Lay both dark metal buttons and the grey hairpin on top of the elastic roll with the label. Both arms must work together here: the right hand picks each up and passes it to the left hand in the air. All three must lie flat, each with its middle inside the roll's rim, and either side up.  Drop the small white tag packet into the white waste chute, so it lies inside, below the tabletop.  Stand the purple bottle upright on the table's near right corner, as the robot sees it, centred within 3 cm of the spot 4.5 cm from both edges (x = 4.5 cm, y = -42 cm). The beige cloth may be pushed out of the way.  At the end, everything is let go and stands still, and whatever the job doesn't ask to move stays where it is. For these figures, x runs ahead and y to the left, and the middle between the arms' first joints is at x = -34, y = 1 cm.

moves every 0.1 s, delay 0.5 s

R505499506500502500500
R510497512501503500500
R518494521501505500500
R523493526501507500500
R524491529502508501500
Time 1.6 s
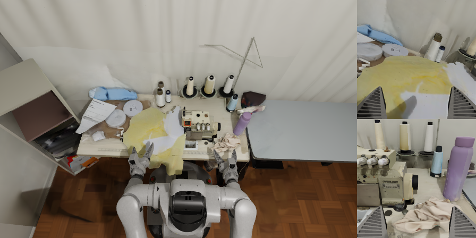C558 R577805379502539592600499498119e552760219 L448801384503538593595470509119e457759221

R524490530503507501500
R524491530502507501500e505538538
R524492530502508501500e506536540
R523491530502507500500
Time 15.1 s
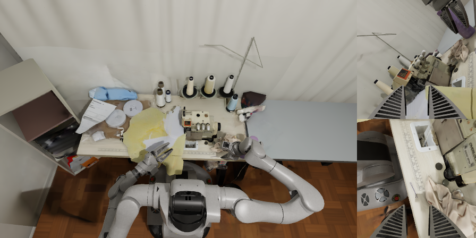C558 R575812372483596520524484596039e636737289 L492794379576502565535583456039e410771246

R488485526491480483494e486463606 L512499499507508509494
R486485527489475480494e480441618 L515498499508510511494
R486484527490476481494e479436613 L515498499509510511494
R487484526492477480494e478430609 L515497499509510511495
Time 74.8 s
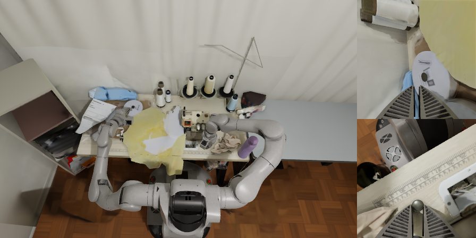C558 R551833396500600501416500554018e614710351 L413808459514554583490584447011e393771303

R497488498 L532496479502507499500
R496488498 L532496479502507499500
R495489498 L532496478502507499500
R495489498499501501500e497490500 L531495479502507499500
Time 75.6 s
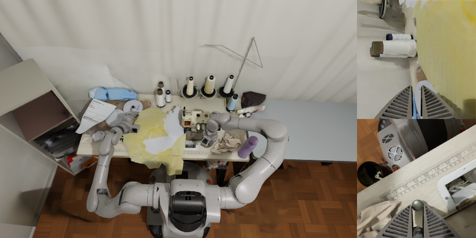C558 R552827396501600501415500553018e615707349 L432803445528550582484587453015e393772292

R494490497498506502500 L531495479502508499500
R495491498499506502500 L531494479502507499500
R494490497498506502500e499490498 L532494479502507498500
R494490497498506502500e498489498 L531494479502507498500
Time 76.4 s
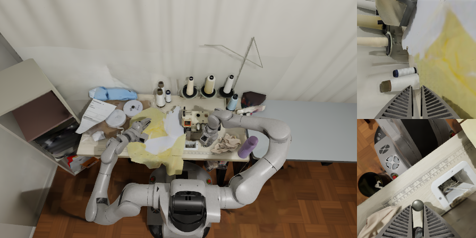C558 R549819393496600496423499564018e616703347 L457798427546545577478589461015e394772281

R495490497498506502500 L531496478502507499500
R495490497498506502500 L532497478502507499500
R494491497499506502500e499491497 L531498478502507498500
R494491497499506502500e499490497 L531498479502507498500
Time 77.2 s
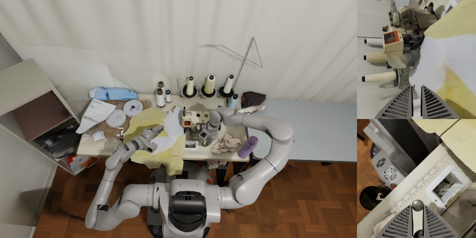C558 R546813392490599493433498574018e617700346 L478794411560539570474592470015e395772275

R495490497498506502500 L530501478502508498500
R495491497498506502500 L530501479502507498500
R495491497498506502500e499492497 L530501479502507498500
R495490496498505502500e499491497 L530501478502508498500
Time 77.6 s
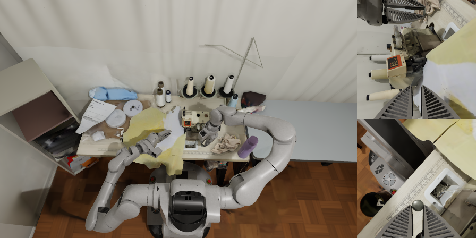C558 R544810390487599492438498578018e617698344 L490793403568536564474593475015e396773273

R495490498499505501500 L530501478502508498500
R495491498499506502500 L530501479502508498500
R495491497498506502500 L530500479502508498500
R494491497498506502500 L529500480502507498500
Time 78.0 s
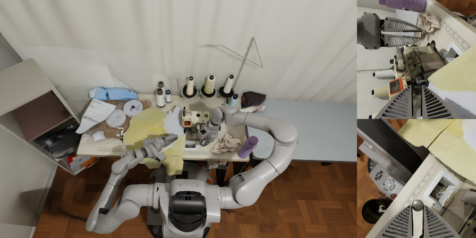C558 R543807389484598491444499583018e618697343 L502794394575532557474595480015e397773272

R496494498499503501500 L518500488501505499500
R497494498499503501500 L517500495501503499500
R496493497499504501500 L520502497502503499500
R496494497499504501500 L517502499501502499500
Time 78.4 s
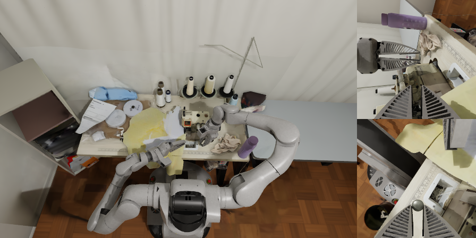C558 R541804388481598490450499587018e618695342 L513794385582529550476596485015e398775273

R497496499 L513502504
R497498500 L510504507
R498498500 L508504508
R498499500 L506503507
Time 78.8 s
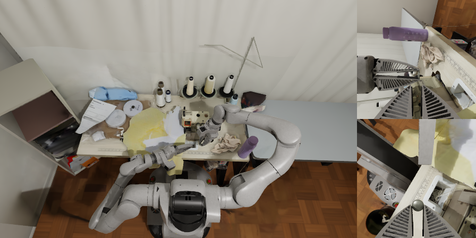C558 R540801387479597489455500589018e619694341 L522795379586527544476596487015e399777275

R498499500e497493499 L505502506
R498499500e497493499 L504502505
L504503505
L504503505
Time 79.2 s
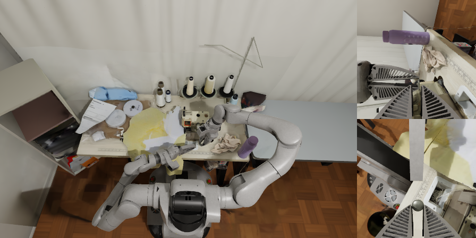C558 R540800387478597489456500590018e619694341 L528796380587526543477597488015e401780279

L504503505
L503502504
L501501503
L500501502
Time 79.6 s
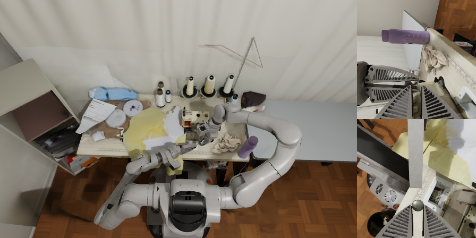C558 R540800387478597489457500590018e618692340 L530797381587526543477597488015e403782281

hold
hold
hold
hold
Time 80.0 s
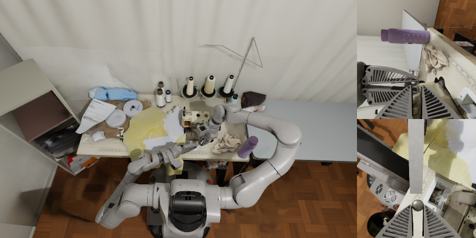C558 R539800387478597489457500590018e618692341 L532797382587526543477597488015e404783282

L503502503
L506504504
L506503505
L503501504
L503501503
L504502503
L505502504
L504502504
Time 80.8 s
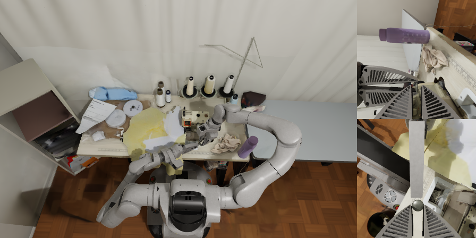C558 R539800387478597489457500590018e618692341 L533799383586526543477597488015e405784283

L504502504
L502501502501500500495
L500500501501500500495
L500499500500500500495
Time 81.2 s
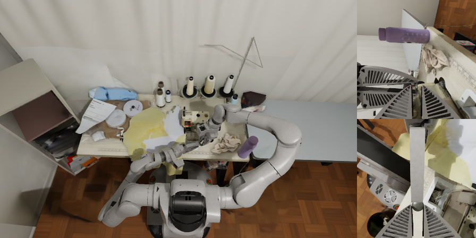C558 R539800387478597489457500590018e618692341 L535799384586526543477597488015e406785284

L500500499500501500495
L500499499500501499495
hold
hold
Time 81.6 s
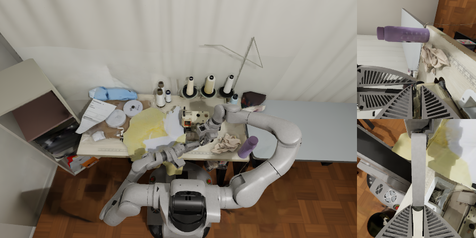C558 R539800387478597489457500590018e618692341 L536800385586526543477597489010e407786286

hold
L500500500500500500507
hold
hold
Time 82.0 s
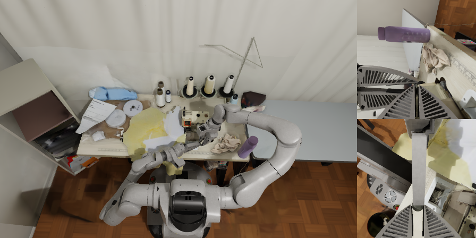C558 R539800387478597489457500590018e618692341 L536800385587525543477597489004e407786286

hold
R500500500500500500514
R500500500500500500511
R500500500500500500506
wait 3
L493498496
L487496493
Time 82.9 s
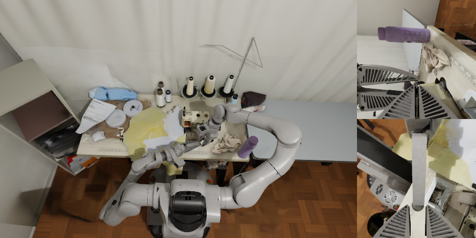C558 R539800387478597489457500590028e618692341 L536800385587525543477597489004e406786286

R504501502500502500500 L480494488
R509502504500504499500 L474492487
R513503507500507499521 L472495495499497501500
R515504508500509498521 L473498503498494502500
R514502506499511498513 L472498511497493502500
R512501504499512498500 L471499515497492502500
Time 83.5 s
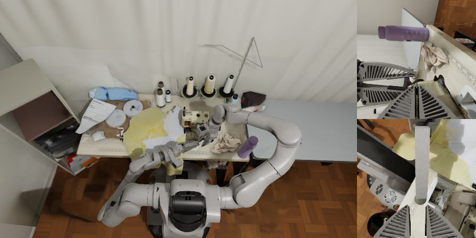C558 R539800387478597489457500590028e618692340 L532799385586526544477597489004e404784283

R512500504500513498500 L471499517498492502500
R512500503500513497500 L472498517498492502500
R512500503499512497500 L471497518498492502500
R512501503499512497500 L471497519498492501500
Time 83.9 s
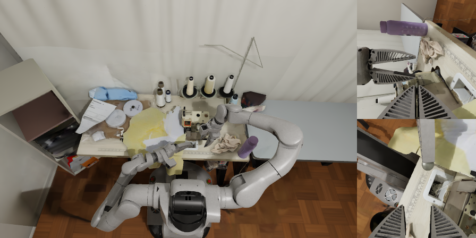C558 R545801389479597491468502595048e620692339 L518797386583528549476596486004e400778276

R512501503499513498500 L471498519498492501500
R512501503500513498500 L470498519498492502500
R512501502500512497500 L470499519498491502500
R512501502499512497500 L470499520498491502500
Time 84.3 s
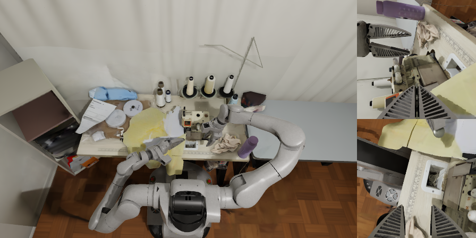C558 R549801391480598494483503598048e620692337 L508797393576532556474595481004e399776274

R512500502499512497500 L471499520498492502500
R511500504500512497500 L471499520498492502500
R511500504500512497500e502506501 L470500521499492501500
R512500503499512498500e502508502 L470501521499492501500
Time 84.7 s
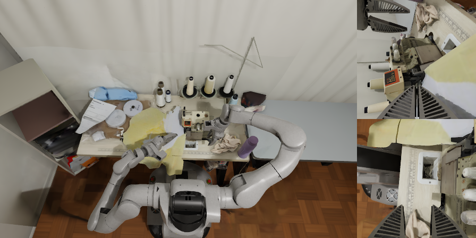C558 R554802392483599497502504600048e621691337 L494796402567536564474593475004e398775273

R513502501498513498500 L470502521498493501500
R512502502499513498500 L470502522498494501500
R511501502499512497500 L470502522499494500500
R512501502499512497500 L469503522499494500500
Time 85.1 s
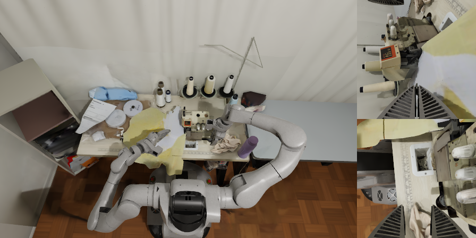C558 R558801393486599499517504599048e621691337 L484797409560540569474592470004e397774274

R512502503499512497500 L470504522499494500500
R512503502499512497500 L470504523499494501500
R512504503499512497500 L470504522499494501500
R512505504499512497500e495493503 L470505522498494501500
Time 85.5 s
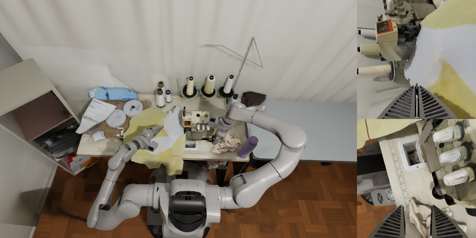C558 R563801394489599500534504594048e621693337 L473798417553543574475591465004e396774276

R513506505499511498500e494491502 L471506522498494501500
R512504509500510498500 L472505523499495500500
R511506511501509498500 L471506522499495500500
R513510508500508498500 L471505522499494500500
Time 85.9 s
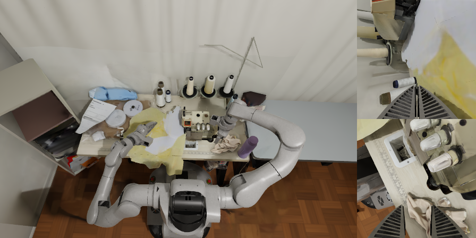C558 R567802395492600500549503587048e620693339 L461801426546544577478590462004e395774280

R513512507499508498500e492495505 L472504522499494501500
R513514507498508498500e490493507 L471504523499494501500
R511511514500507498500 L470505523499494501500
R511512514500507498500 L469505523499494501500
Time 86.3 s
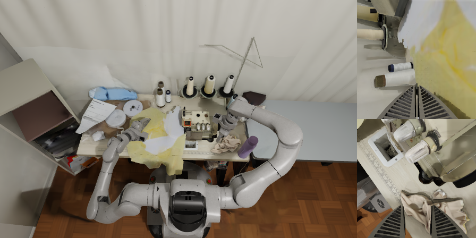C558 R572804399495600501563502577048e618692340 L448804435539547579480588457004e394773286

R512516510499508498500 L469504523499494501500
R511517510499508499500 L469504523499494501500
R508518509499506499500e492502509 L469504523499494501500
R505519508500504499500e491502509 L469503524499494501500
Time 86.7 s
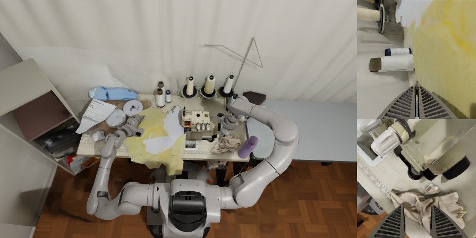C558 R577808401498600500571501571048e616691342 L439807443533549581482587454004e393772291

R499518510 L469503524499494501500
R497520508 L469502524500494501500
R496522506 L469502523500494501500
R495522506 L470503523499494501500
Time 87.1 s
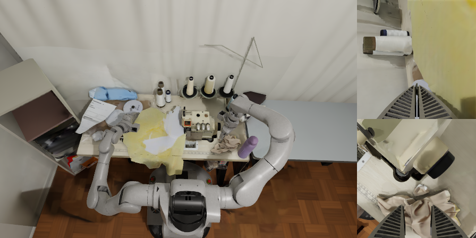C558 R582813406500600500578500563048e614694346 L428810451526551582485586451004e393771297

R495514504 L481500515500496501500
R497506501 L484502514
R498501501 L485508514500498500500
R498501501 L485508514
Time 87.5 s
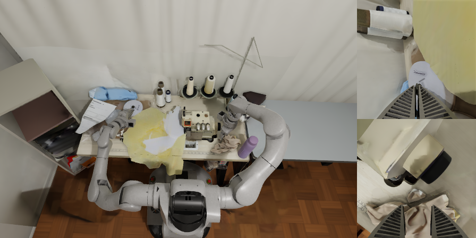C558 R583820409501600500579499561048e611696349 L417813460520553582488585448004e393770305

R498501500 L490505513
L494506510
L496505508
L497504507
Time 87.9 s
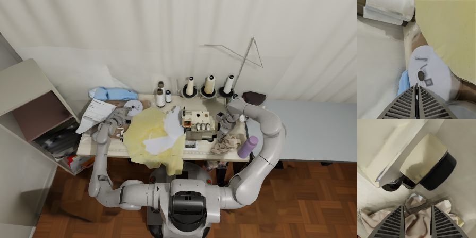C558 R582825411501600500579499561048e610698351 L409816466515554583490584447004e393768310

L498503506
L498503505
L499503505
L499503505
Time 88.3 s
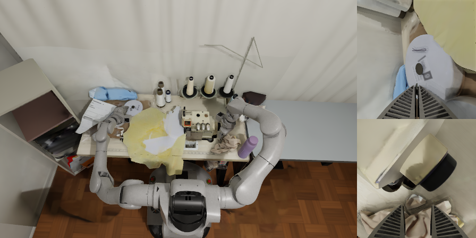C558 R582825411501600500579499561048e610699351 L406819470514555583491584446004e394767314

L499503505
L499501503
hold
hold
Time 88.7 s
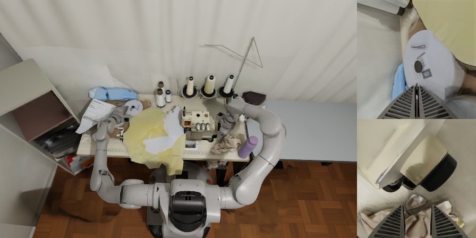C558 R582825411501600500579499561048e610699351 L404821472514555583491584446004e394767316

hold
R494505504 L501499501500500500514
R489510508 L501498501500500500509
R493514506 L500498498
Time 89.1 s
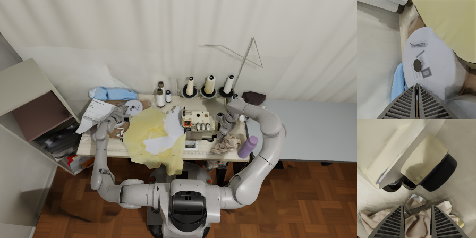C558 R582825411501600500579499561048e610699352 L404822473514554583491584446004e394767318

R499515502 L500499495
R501512500 L499499490
R501509500 L497498486
R501505500 L497493481
R501503500 L497488479
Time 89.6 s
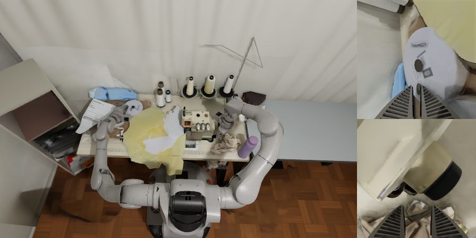C558 R579827413501600500579500561048e608700353 L404822473514554583491584447013e394767318

R501502501 L497484480
R501502501 L498483483
L499489490
L500491492
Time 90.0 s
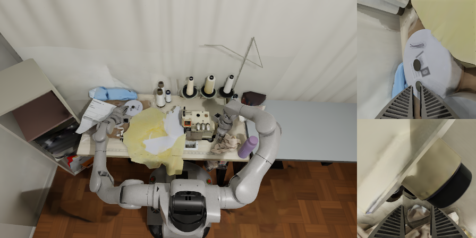C558 R579831413501600500579500561048e608703355 L403820470514554583490584447012e393767314

L499489492
R501501500 L499488493
L499492494
L499494495
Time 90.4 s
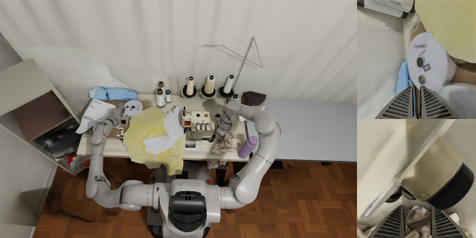C558 R579832413501600500579500561048e608703355 L402813463514554583490584447012e391766307

R502501498 L500497497
R504502497
R505502495
R505501497
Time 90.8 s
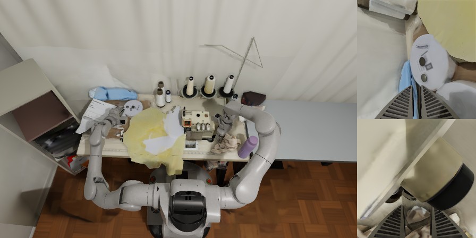C558 R579832413501600500579500561048e608703355 L401809461514554583490584447012e390765305

R503501499
R502501501
R502502500
R503503500
